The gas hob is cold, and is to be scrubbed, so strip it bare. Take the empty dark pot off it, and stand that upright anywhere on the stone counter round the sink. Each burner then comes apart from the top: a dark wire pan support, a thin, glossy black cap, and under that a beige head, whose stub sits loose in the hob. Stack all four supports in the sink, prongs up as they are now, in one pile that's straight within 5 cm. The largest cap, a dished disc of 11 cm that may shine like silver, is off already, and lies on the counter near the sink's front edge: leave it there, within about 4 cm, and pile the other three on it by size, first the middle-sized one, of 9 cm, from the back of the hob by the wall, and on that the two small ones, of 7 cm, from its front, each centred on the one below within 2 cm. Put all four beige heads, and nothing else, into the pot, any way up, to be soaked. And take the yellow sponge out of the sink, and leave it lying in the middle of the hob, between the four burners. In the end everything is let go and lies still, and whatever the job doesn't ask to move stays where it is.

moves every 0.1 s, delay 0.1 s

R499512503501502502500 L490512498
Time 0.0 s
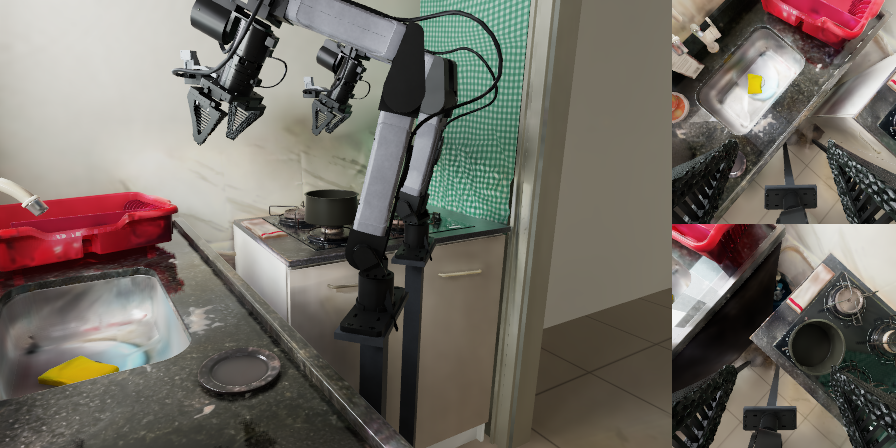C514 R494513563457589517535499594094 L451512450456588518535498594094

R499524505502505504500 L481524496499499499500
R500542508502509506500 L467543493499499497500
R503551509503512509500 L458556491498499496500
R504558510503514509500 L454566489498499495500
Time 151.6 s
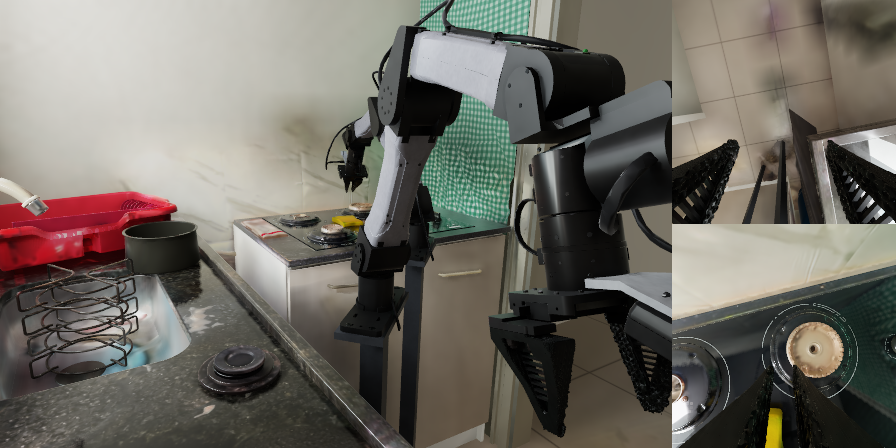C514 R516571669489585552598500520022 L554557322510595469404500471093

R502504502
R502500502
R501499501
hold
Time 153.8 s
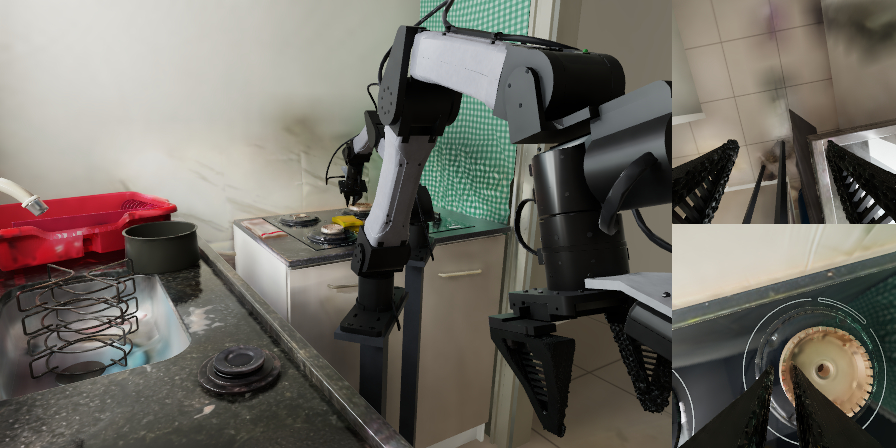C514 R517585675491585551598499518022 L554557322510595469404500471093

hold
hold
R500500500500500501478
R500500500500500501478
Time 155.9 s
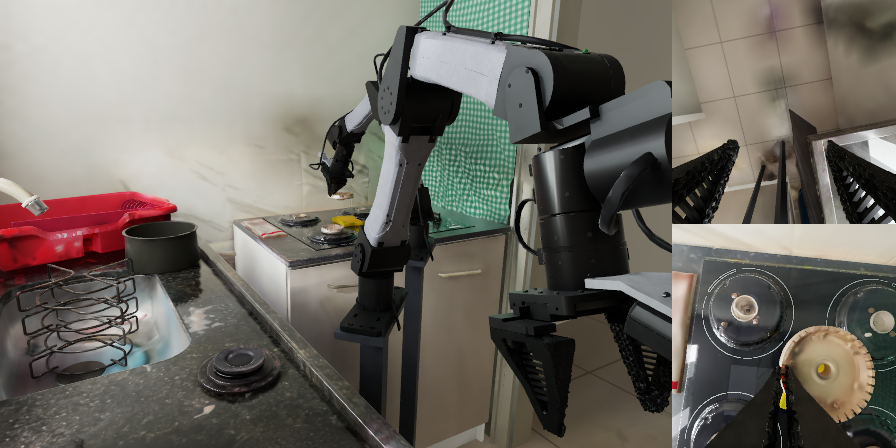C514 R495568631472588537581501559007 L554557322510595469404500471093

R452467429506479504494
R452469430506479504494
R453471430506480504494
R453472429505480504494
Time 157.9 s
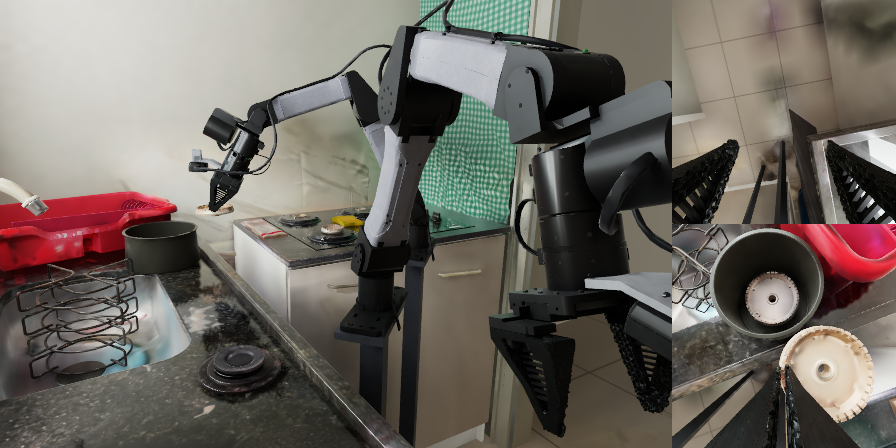C514 R426557511452587491484501599007 L554557322510595469404500471093

R481481469501492505494
R489481483501496505494
R495482491500498504494
R495482492500498504494
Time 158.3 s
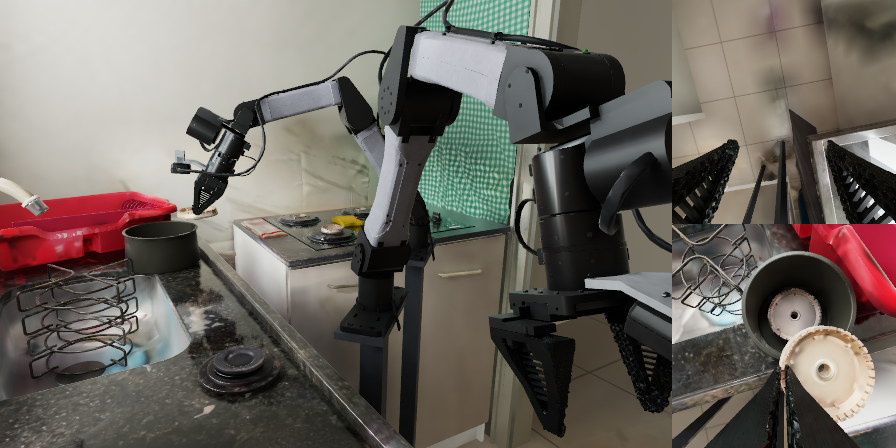C514 R422557505452587489479501598007 L554557322510595469404500471093

R495483492500498504494
R495484492500498504494
R497487492500498503494
R499492494
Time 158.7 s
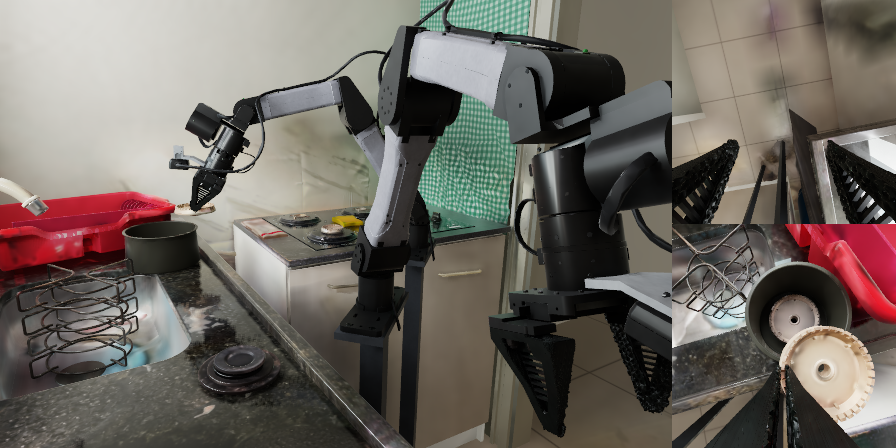C514 R421554504450586488478501598007 L554557322510595469404500471093

R500495497
R500497500
R500498501
hold
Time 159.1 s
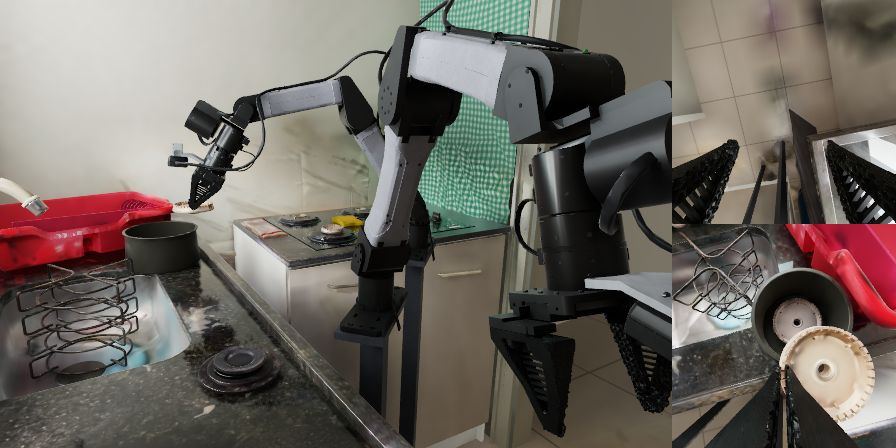C514 R421553503450586488477500597007 L554557322510595469404500471093

R500498500
R500498500
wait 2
R485500497500500502494
R470501493500500504494
R453506488499500505494
R447516486499500504494
R461528489499500500494
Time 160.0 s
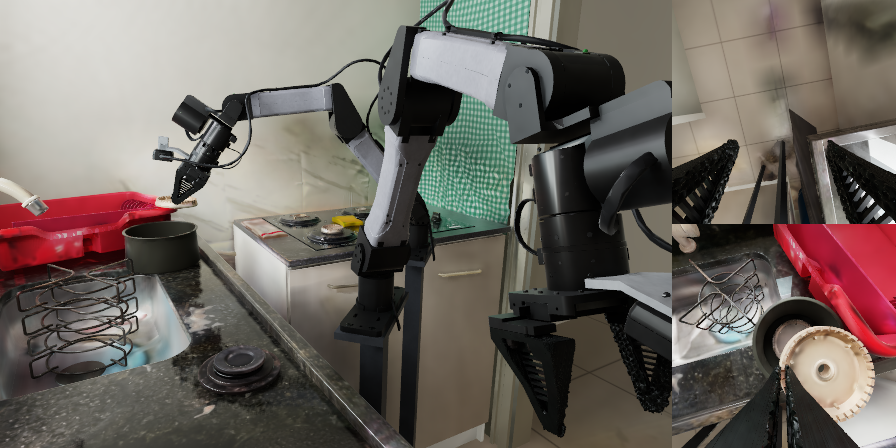C514 R407551500444581486476500597007 L554557322510595469404500471093

R478535493500500495494
R497538497500499491494
R503538499499499491494
R505537499498499492494
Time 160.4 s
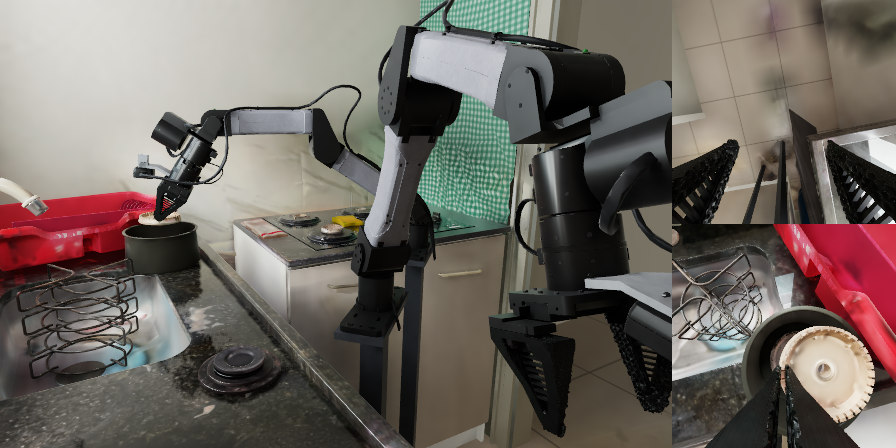C514 R402560498448584487476501597007 L554557322510595469404500471093

R504538499497498493494
R502544500497498494494
R501547501497498494494
R500537501498499495494
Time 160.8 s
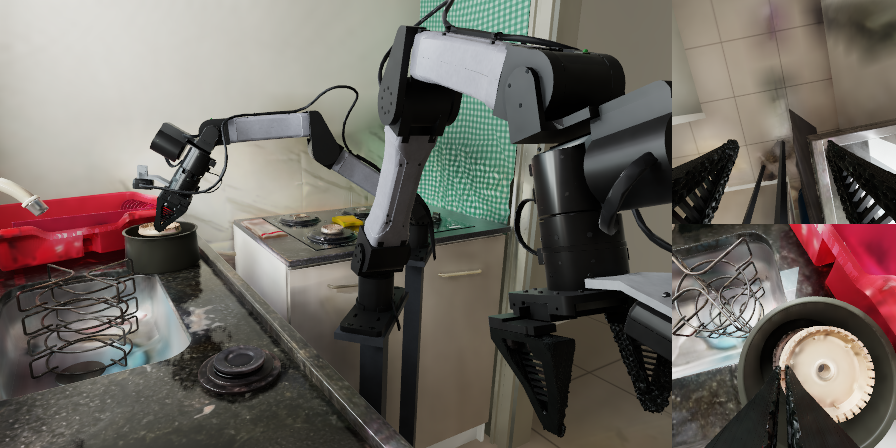C514 R402566497450585484474503597007 L554557322510595469404500471093

R499526501498499497494
R498518502
R500515503
R502516504
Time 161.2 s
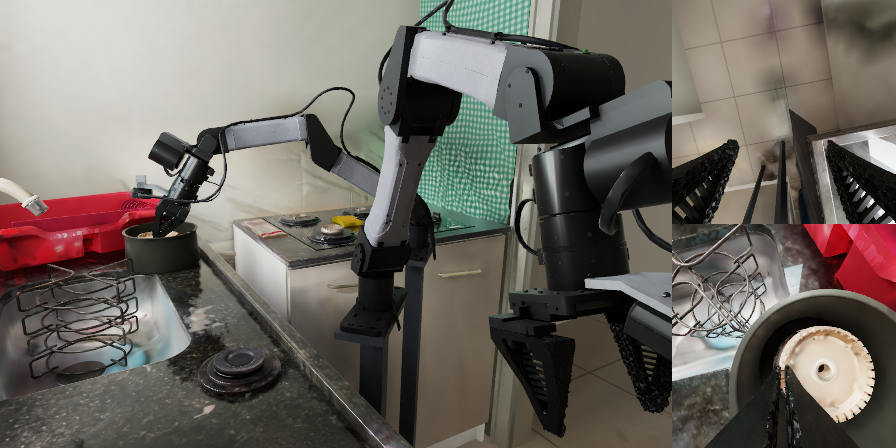C514 R401570496451585482473505596007 L554557322510595469404500471093

R502516504
R502516504
R502516504
R502514505
R501511505
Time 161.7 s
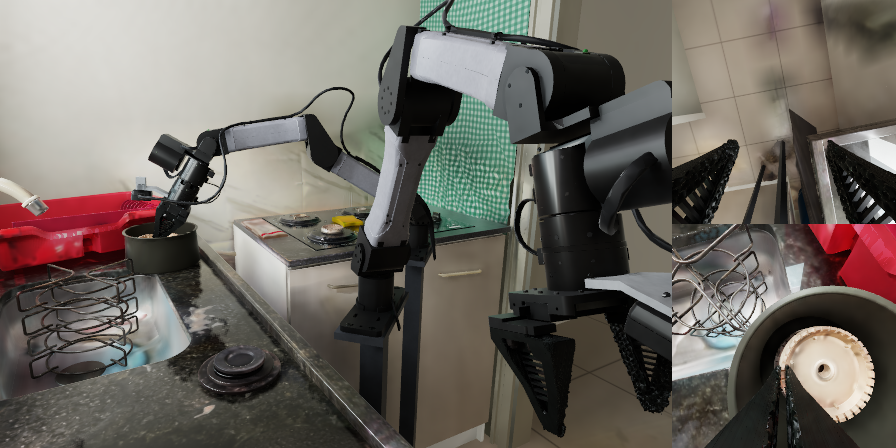C514 R402572495452586481472506596007 L554557322510595469404500471093

R500507505
R499503503
hold
hold
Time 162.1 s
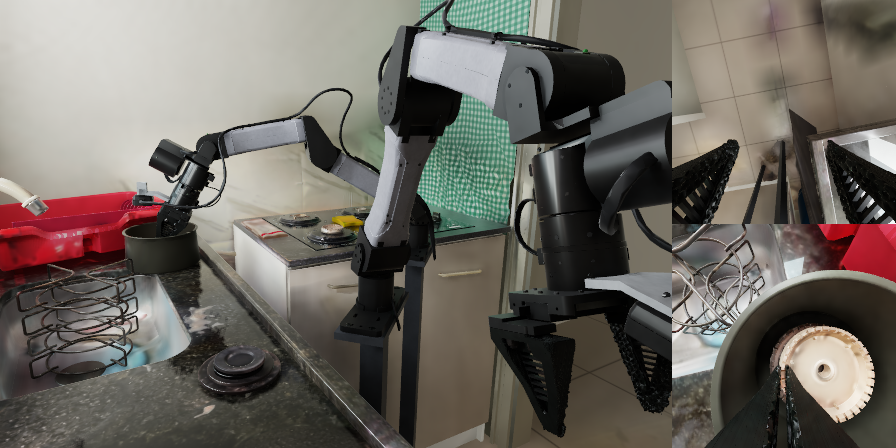C514 R402574497453586481473506596007 L554557322510595469404500471093

hold
R500499500500500500514
R500499500500500500512
R500499500500500501509
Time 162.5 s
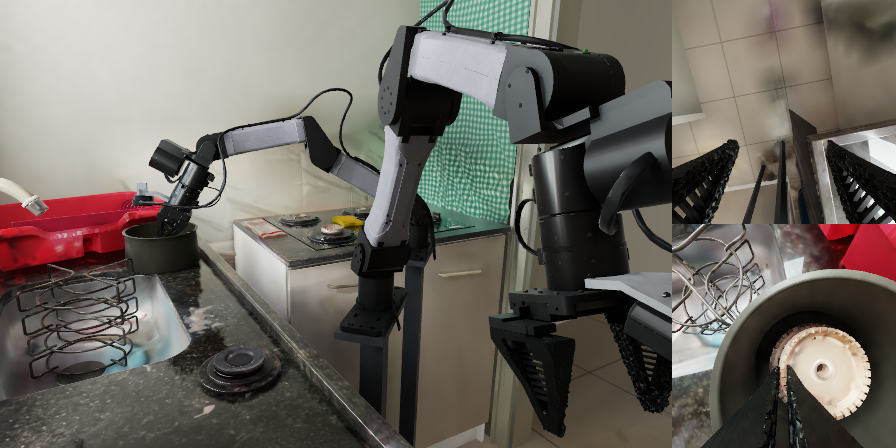C514 R402574497453586481473506596018 L554557322510595469404500471093

hold
R502500500
R502497500
R495481499500500504500
